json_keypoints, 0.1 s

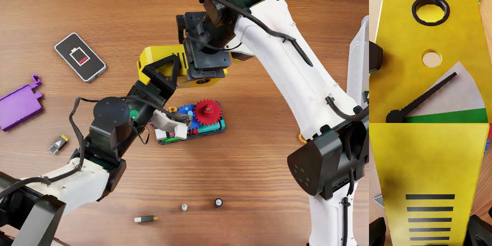R 376 13 204, 5 34 -94, -98 -19 -12, 71. L 368 53 173, 84 -52 -15, 3 32 -95, 80. Camera 19 35 906, 31 -2 -95, -1 -100 1
{"right": {"points": [370.3, -28.3, 316.3, 420.5, 21.1, 208.9, 331.3, 4.1, 198.3]}, "left": {"points": [267.7, 115.8, 191.4, 369.5, 68.9, 125.5, 366.9, 36.9, 220.3]}}

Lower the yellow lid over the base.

{"right": {"points": [368.2, -38.9, 341.7, 418.2, 9.2, 233.6, 329.2, -7.8, 223.4]}, "left": {"points": [267.6, 115.8, 191.1, 368.8, 62.4, 144.4, 367.3, 43.4, 200.5]}}
